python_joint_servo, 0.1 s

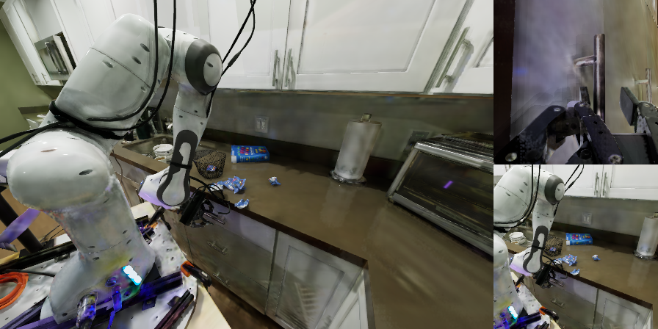R joints -1 41 26 -156 -134 116 57, 326 81 -124, 61 -29 -74, -79 -22 -57, 36. Camera 50 -421 448, 63 63 -45, 71 -70 1
arm.servo_j([-0.022, 0.709, 0.446, -2.722, -2.339, 2.017, 1.001])
arm.gripper.move(0.036)

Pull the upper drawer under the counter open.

arm.gripper.move(0.032)
